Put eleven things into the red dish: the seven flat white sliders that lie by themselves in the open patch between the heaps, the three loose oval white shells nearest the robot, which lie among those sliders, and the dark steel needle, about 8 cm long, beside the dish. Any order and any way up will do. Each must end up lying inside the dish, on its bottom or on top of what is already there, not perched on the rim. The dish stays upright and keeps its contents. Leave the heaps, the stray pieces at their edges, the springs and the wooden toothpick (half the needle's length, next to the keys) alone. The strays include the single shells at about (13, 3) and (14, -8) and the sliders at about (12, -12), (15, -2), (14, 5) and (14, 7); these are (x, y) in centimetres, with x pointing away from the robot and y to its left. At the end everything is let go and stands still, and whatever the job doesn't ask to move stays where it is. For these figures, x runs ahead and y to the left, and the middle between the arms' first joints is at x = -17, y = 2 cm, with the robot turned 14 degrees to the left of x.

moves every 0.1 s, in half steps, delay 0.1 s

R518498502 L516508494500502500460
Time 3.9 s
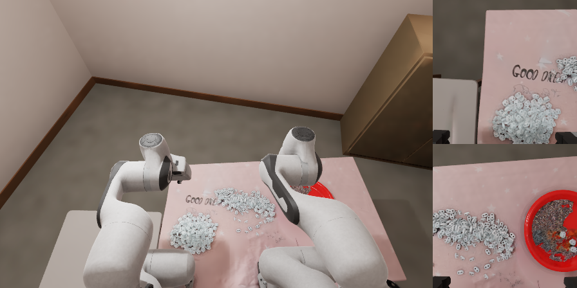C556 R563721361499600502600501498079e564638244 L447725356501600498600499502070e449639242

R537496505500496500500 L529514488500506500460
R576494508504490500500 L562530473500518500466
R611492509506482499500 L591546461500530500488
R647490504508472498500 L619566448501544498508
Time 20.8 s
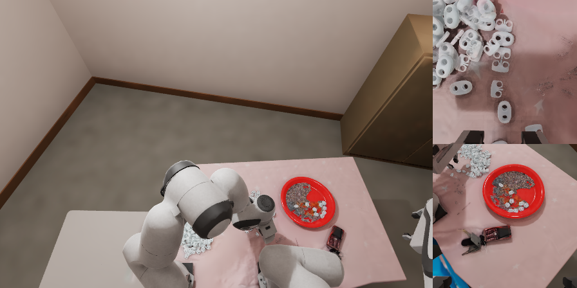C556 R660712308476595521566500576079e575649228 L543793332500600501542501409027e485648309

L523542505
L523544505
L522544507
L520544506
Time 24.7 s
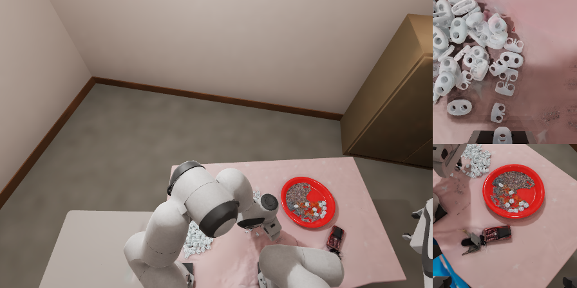C556 R660712308476595521566500576079e575649228 L550791334501600501558500418013e489651309

L648458510496444502500
L662488521494444501500
L665510532493442503500
L665526551493442503500
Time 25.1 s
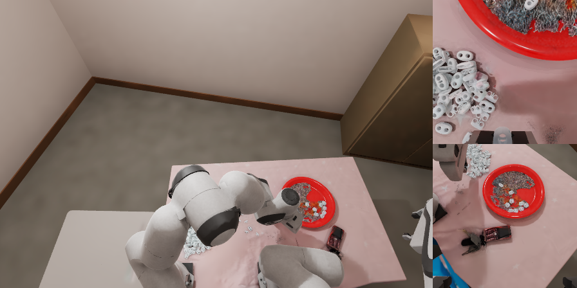C556 R660712308476595521566500576079e575649228 L571782337502600503578501438013e492652306

L661534563493442503500
L648546569493446503500
L638552570494448501500
L604562550494460501500
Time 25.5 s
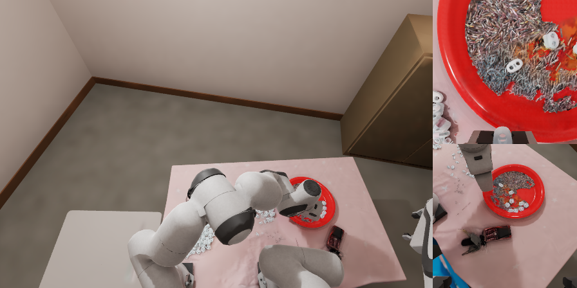C556 R660712308476595521566500576079e575649228 L591785348501600503593500462013e503663309

L574570529493470500500
L543562506492482502500
L525550495493490503500
L517532492494494501500
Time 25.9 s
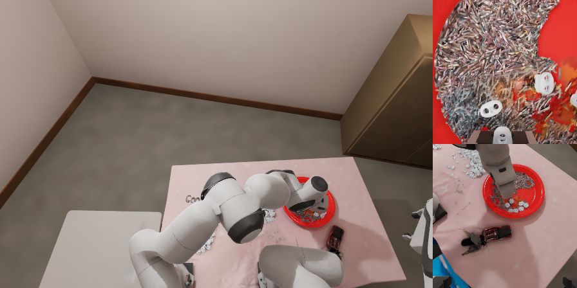C556 R660712308476595521566500576079e575649228 L599794352501600502596500473013e509674312

L514520490494496501500
L514510490
L512508489
L512506489494498501514
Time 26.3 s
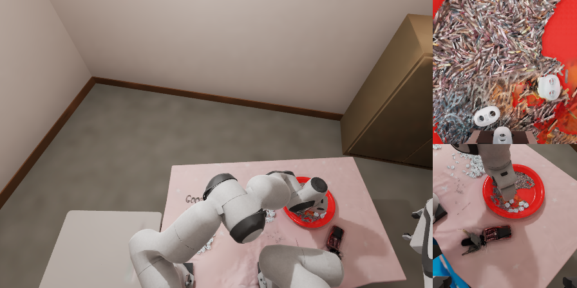C556 R660712308476595521566500576079e575649228 L599795353500600502596500474013e511676313

L510508488494498501513
L510508488494498501509
L510508488
L509508489
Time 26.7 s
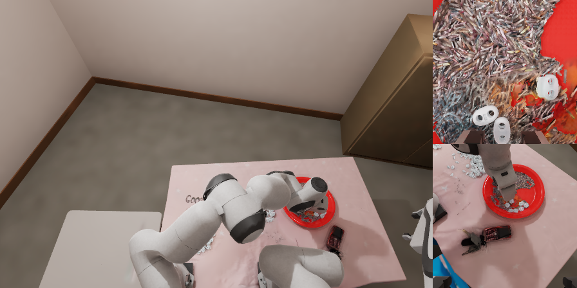C556 R660712308476595521566500576079e575649228 L600796352500600501597500475026e511677312

L507506493
L504504498
hold
L498498503
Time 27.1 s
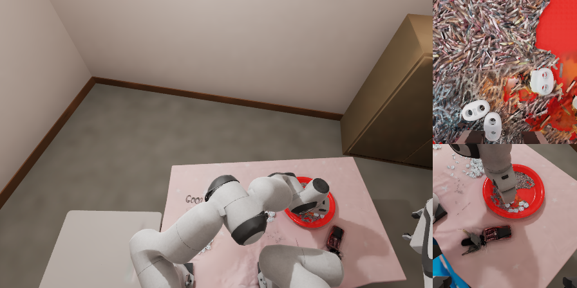C556 R660712308476595521566500576079e575649228 L601797351500600500597500475026e512677312

L498496503
L497496501
hold
hold
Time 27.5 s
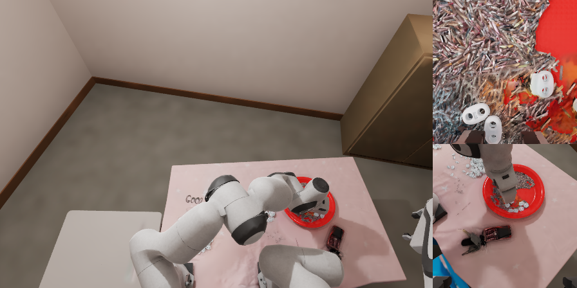C556 R660712308476595521566500576079e575649228 L601796351500600500597500474026e511677312

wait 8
L497478498500496500500
L495458497500492500500
L462442481500480500500
L427432462500468500500
L377448436502452501500
L342464420502440501500
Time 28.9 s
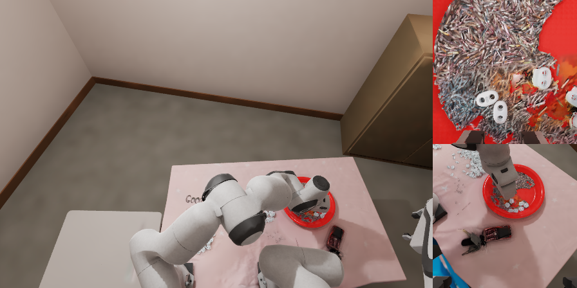C556 R660712308476595521566500576079e575649228 L593788347500600499599500490026e506667308

L318480409504432500500
L308488403504430500500
L309490401506428499500
L313488402504428498500
